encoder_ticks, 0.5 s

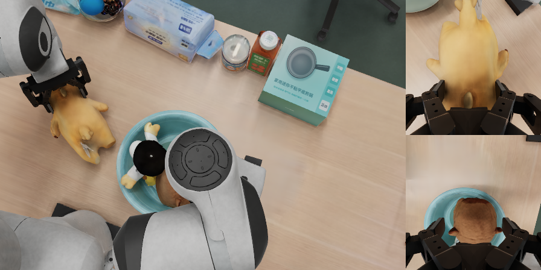R joints 20 -37 34 -159 23 125 77, 210 28 229, 2 -2 -100, -100 -7 -2, 85. L joints 8 0 19 -153 -2 130 111, 282 386 88, -33 -20 -92, -77 63 14, 67. Camera 147 8 1008, 18 7 -98, 35 -94 0
2280,1627,2438,242,2305,3468,2920,85,2139,2045,2262,307,2026,3530,3312,67

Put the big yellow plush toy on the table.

2266,1645,2450,240,2318,3484,2921,85,2140,2048,2265,299,2010,3555,3343,27
